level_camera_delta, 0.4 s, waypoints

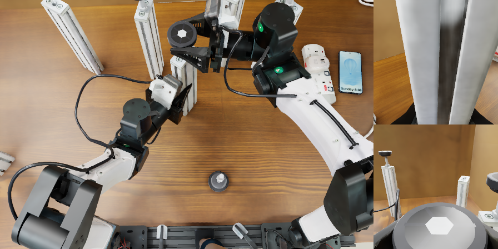R -25 541 357, -99 -1 13, 13 0 99, 57. L -20 737 349, 58 19 79, 81 -1 -59, 30. Camera 911, -2 95 31, 100 2 0

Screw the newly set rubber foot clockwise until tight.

R515505518499582499488 L498501501499497501483
